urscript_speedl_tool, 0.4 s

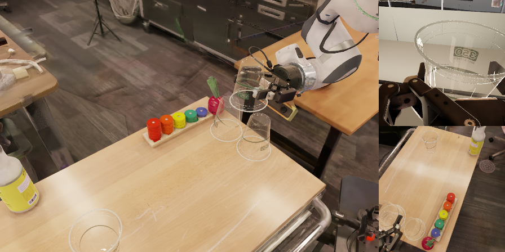R 135 430 582, -82 -23 -53, 54 -2 -84, 78. Camera 620, 0 69 72, 100 0 0

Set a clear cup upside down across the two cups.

speedl(in_tool([0.032, 0.002, -0.008, -0.01, 0.00, 0.00]), a=5)
rq_move(24)
